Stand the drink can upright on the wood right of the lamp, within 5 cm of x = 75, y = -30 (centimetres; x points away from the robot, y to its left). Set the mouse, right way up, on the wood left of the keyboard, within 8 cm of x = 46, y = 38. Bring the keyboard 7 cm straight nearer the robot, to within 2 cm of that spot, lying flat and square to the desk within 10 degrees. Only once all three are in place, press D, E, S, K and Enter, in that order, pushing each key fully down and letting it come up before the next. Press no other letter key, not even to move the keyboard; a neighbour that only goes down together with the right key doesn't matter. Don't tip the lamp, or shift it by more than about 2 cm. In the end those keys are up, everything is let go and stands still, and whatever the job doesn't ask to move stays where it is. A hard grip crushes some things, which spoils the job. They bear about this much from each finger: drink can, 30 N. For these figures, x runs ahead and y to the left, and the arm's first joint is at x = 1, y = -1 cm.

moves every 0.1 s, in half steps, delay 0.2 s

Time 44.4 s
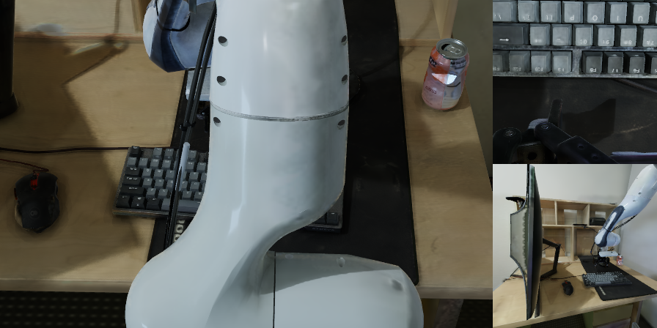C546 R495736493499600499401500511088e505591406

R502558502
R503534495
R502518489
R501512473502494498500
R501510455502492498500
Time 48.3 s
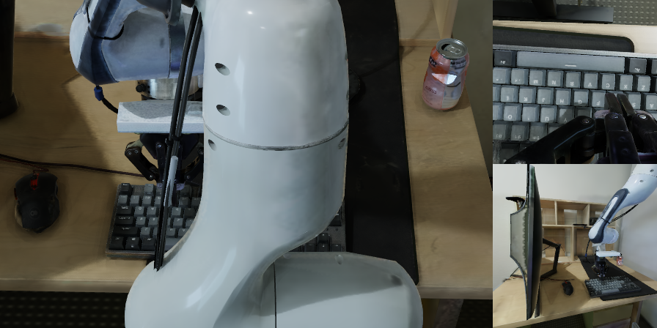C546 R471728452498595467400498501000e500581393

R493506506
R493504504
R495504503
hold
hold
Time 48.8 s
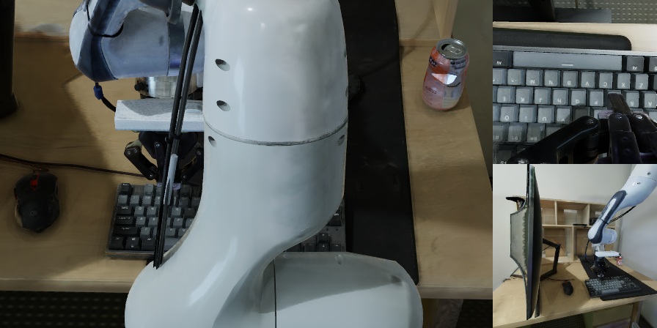C546 R470728453498594466400499503000e500582394

hold
R502498498
R502498498
R504498497
R504498497
R504498499
R504498499
R504498499
R504498499
R504498499
R504498497
R504498499
R504498497
R504498497
R501512494
R500528488
R497540484
R493550485
R491544494
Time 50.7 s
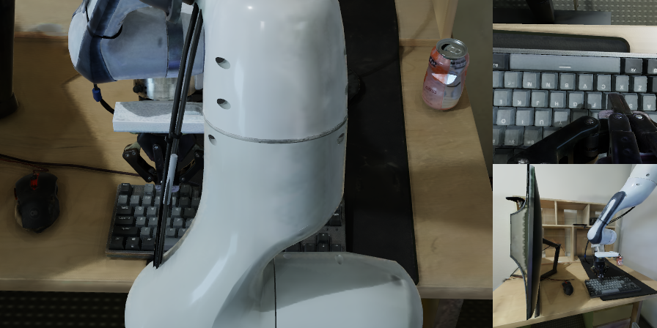C546 R470730451498594465400499503000e500583395

R490536500
R489526504
R489520506
R489524508
R491530506
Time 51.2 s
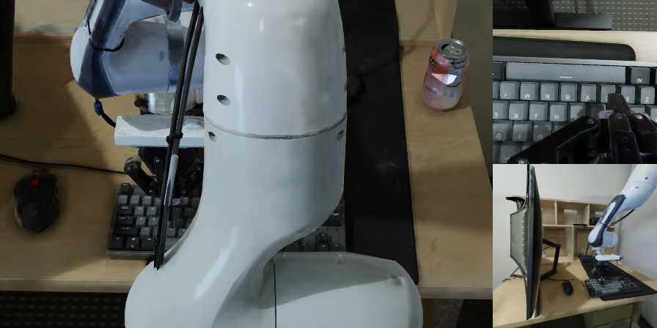C546 R470733450498594465400499502000e499584397

R495532503
R498532502
R499530504
R499528506
R501522506
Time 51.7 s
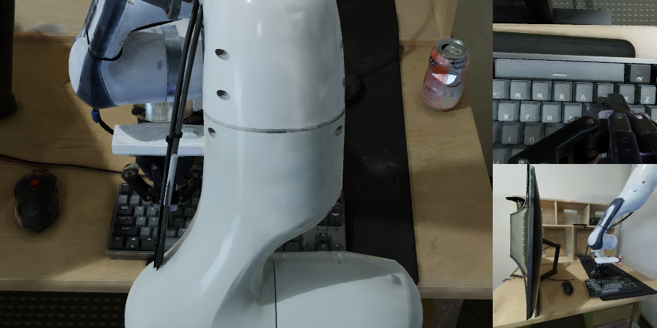C546 R469737450498594465400499502000e499586399

R501516506
R502512508
R502512508
R501512506
R502512508
R501512506
R501512506
R501492506
R501472506
R501460506
R501446506
R499454513
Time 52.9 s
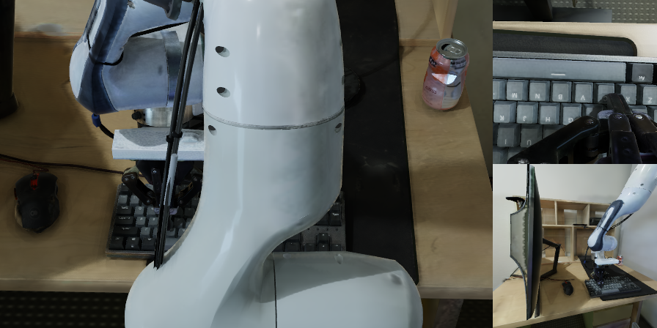C546 R469738450498594466400499502000e499586400

R496468521
R491482526
R490492529
R492496520
R496498511494502499500
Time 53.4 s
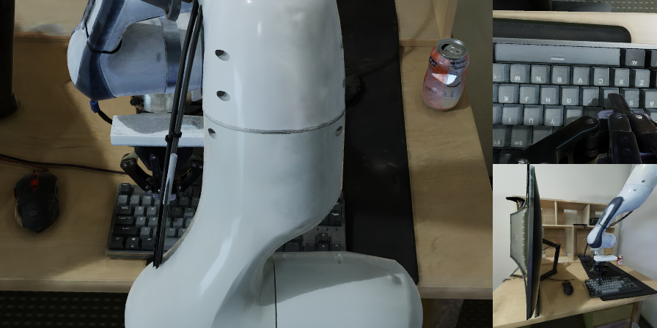C546 R468734454498595468400499502000e499585399

R499498504494500499500
R502496502
R502500502
R502504500
R502510502
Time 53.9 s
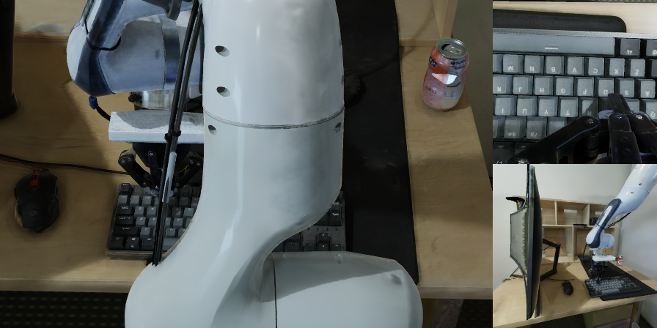C546 R467735456497594467400498503000e499587401

R502516500
R500520502
R501520504
R499514506
R499510506
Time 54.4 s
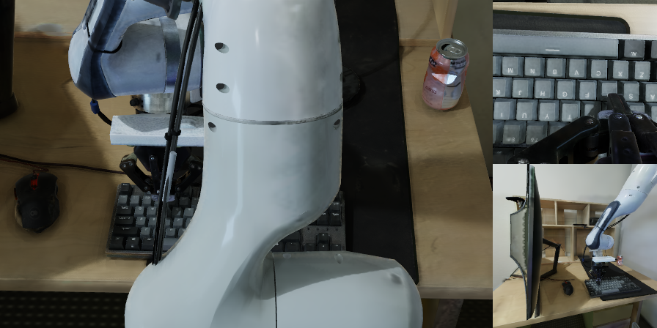C546 R467738455498594465400499503000e499588402

R499508506
R499508506
R499508506
R499508506
R499508506
R499508506
R499492506
R499476506
R499466506
R500456502
R493464485
R484474471
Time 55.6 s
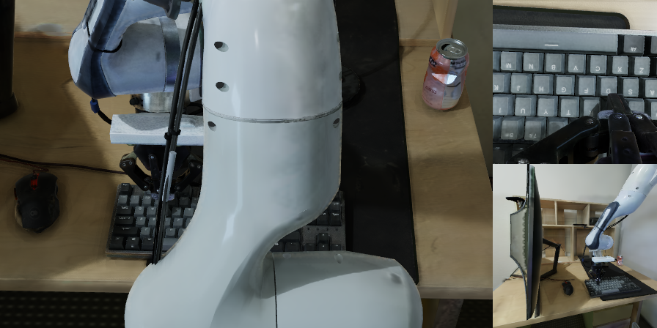C546 R467737457498594466400499503000e498588403

R477484458
R473490450
R481488457
R488486470
R494482481
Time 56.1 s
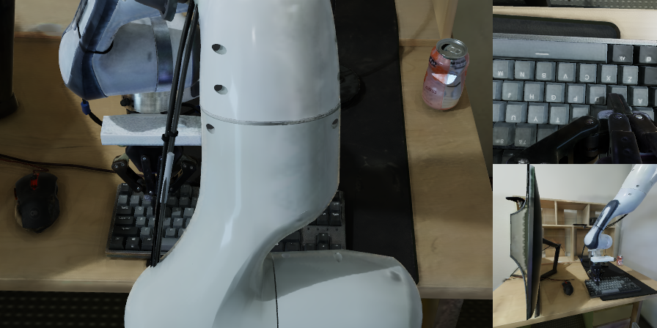C546 R464737453500594465400500501000e497588402

R497482484
R497488486
R497494486
R497502486
R496508489
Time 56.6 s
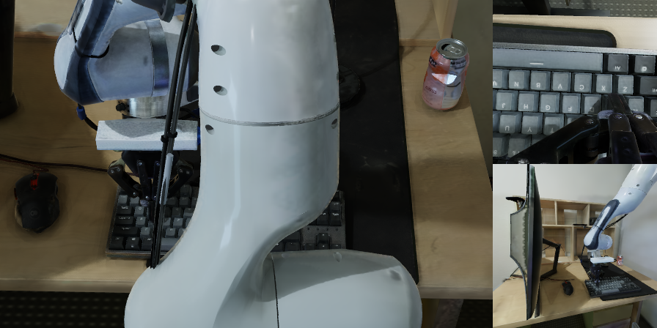C546 R464737452500594465400500501000e497587401

R496512491
R494516493
R494514493
R494512493
R495508495
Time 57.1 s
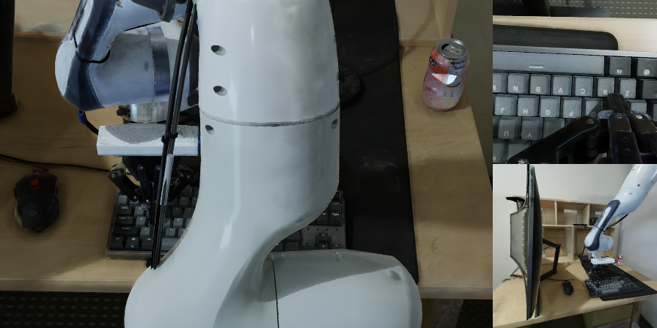C546 R464739451499594466400500502000e497587401

R495508495
R495508495
R495508495
R495508495
R495508495
R495490495
R495472495
R495460495
R496450493
R516456489
R538468484
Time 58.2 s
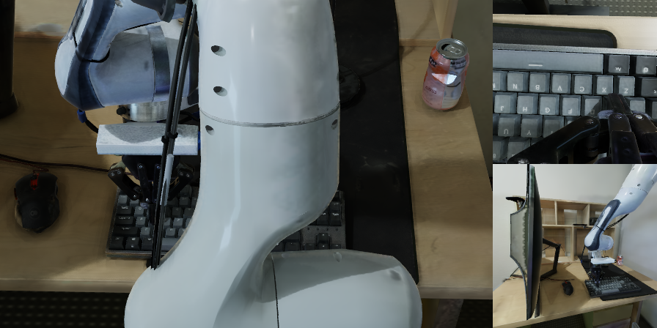C546 R464737452499594466400500502000e497587400

R578482482
R614492479
R637496480
R645496482
R620494486
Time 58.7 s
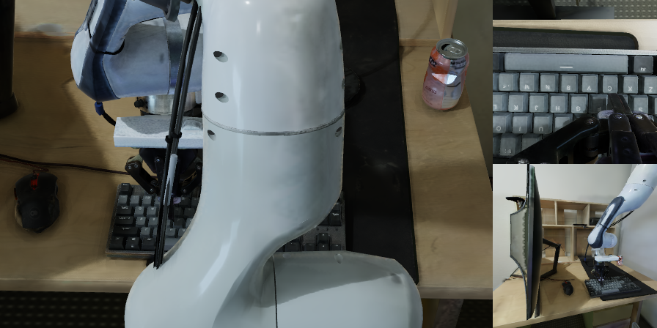C546 R476735451499594466400500505000e500584398

R593494487
R553492489502494502500
R527490490502494502500
R512490491502492502500
R509490492502492502500
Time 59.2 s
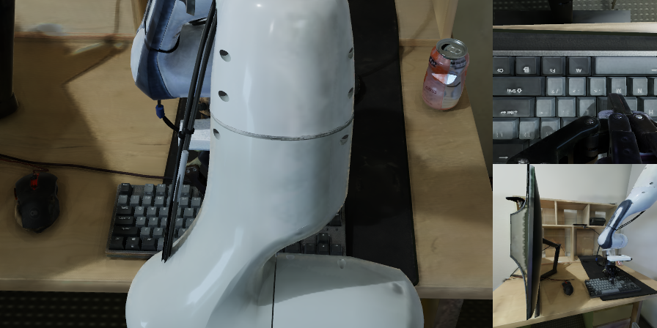C546 R492736450498593464400500506000e505584397

R509498492502492502500
R507504493502494502500
R507510494
R505516495
R505520497
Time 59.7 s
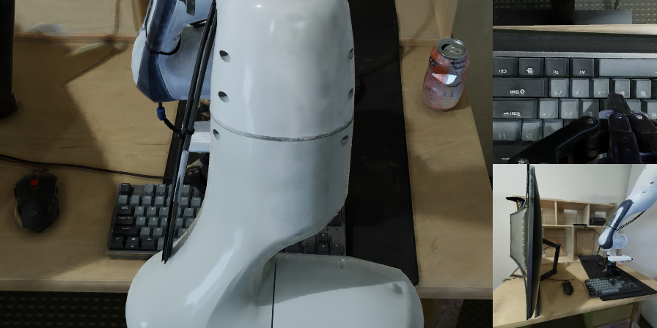C546 R492736450498594465400500505000e505583397

R506524499
R506522499
R504518501
R504514501
R506512501
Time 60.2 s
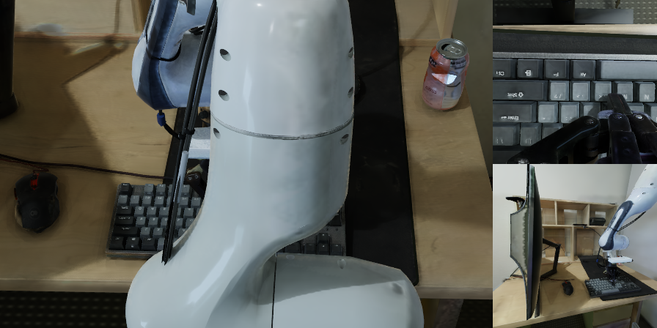C546 R492738449498594466400500504000e505584397

R506510501
R506510501
R504510501
R504508501
R504508501
R504490501
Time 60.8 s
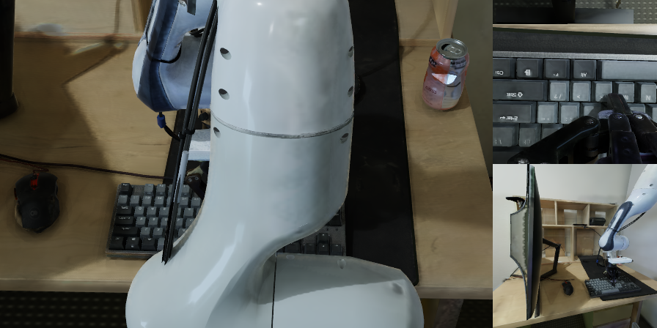C546 R492739449498594466400500504000e505584397

R504472501
R504460501
R504448501
R518454498
R532464495
R562476491
R585486487
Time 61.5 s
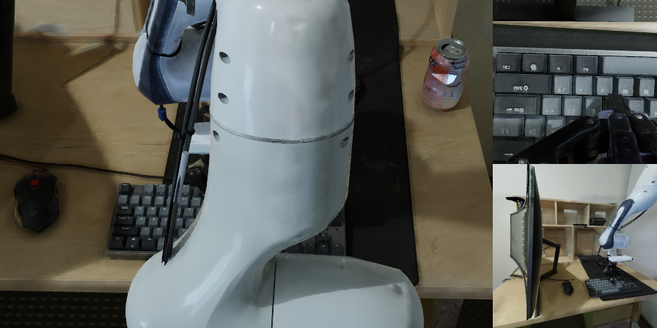C546 R494735451499594467400500503000e506583396

R599490484
R601492483
R581492487
R559490490
R531490492
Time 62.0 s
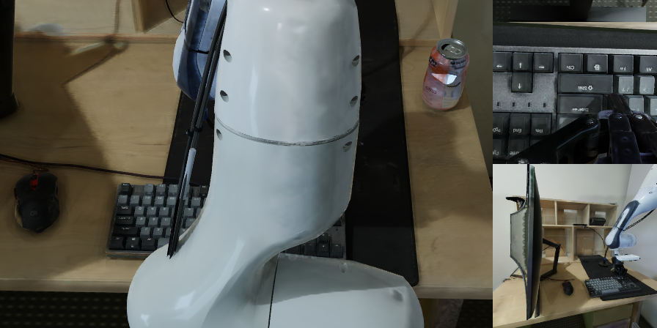C546 R511736450498594466400500504000e510582395

R511490494
R501490494
R499490494
R499496494
R499504494
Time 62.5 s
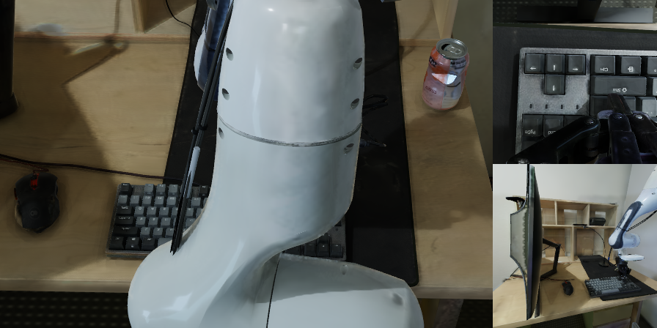C546 R515736449498594466400499503000e511583395

R499510494
R497516496
R498520498
R498524500
R498518502
R499512504
R499508504
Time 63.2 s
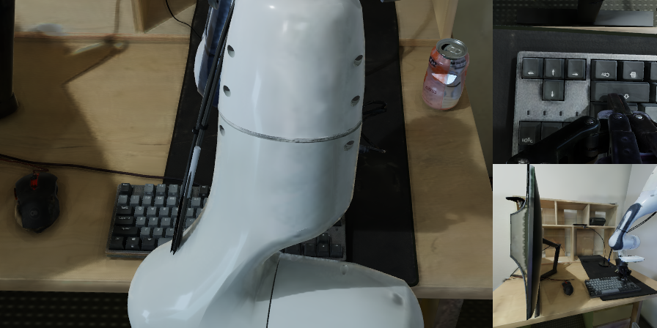C546 R515738448498594465400499503000e511583396

R499508504
R499508504
R499508504
R499508504
R499508504
R499490504
R499470504
R498432502
R498392500
R498360492500500500540
R497342484500500502540
R492360479500500502540
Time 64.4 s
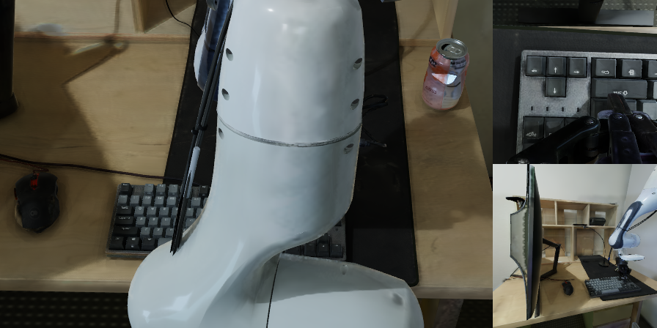C546 R515731449499594466400500503003e511581392

R488384474499500504540
R486426472499502504540
R484456473497502505540
R485476475497502505540
R483482479497502505538
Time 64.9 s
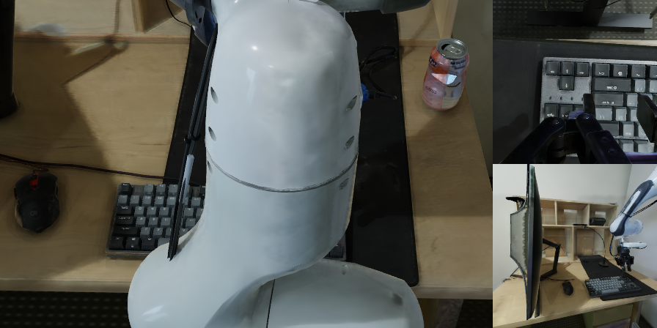C546 R516714449501594467400501502050e509575379

R484482481497502505529
R485480485497502505519
R487480486499502504510
R492484491
R499490494
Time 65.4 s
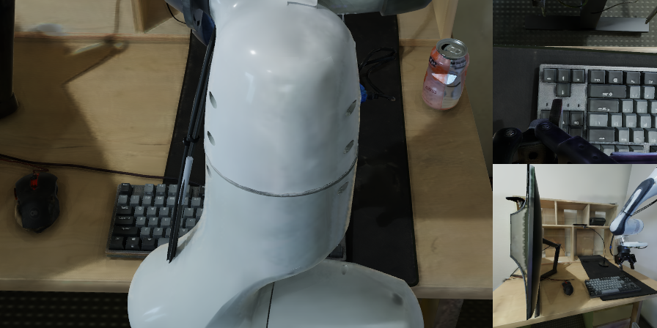C546 R515713447499594465400500503088e508574378

R501496496
hold
hold
R500504502
R499504504
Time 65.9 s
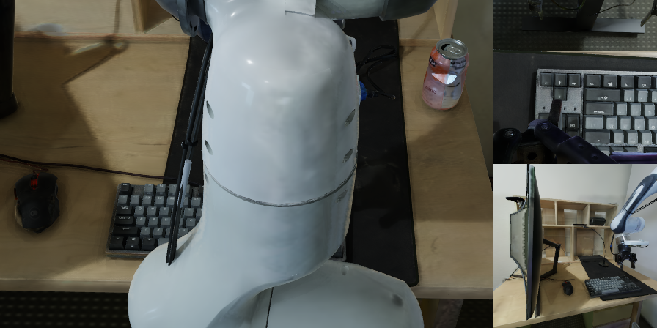C546 R514711446498594466400499503088e508574375

R499504504
R501504504
R501504504
R501504504
R501504504
R501504504
R501504504
R501502504
R501502504
R501502506
R501500506
R501500506
R501500506
R501500504
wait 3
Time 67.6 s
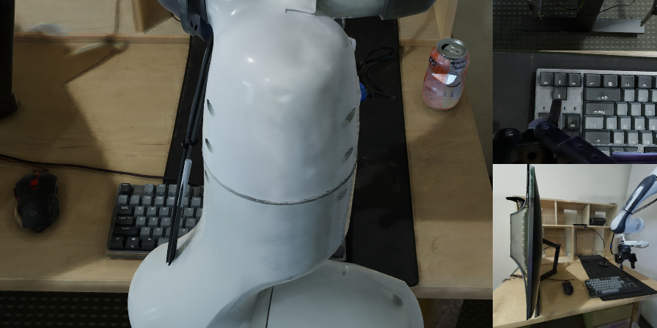C546 R514712446498594466400499503088e508574376

hold
hold
hold
hold
hold
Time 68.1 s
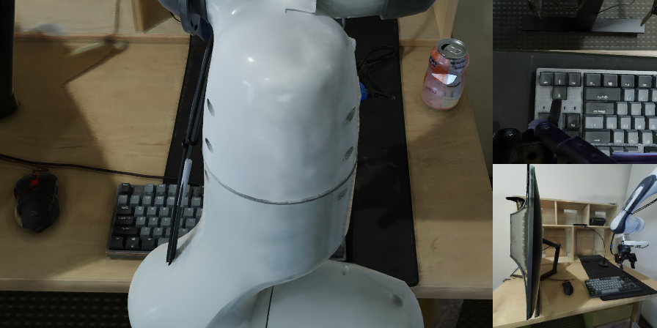C546 R514712447498594466400499503088e508574376

done
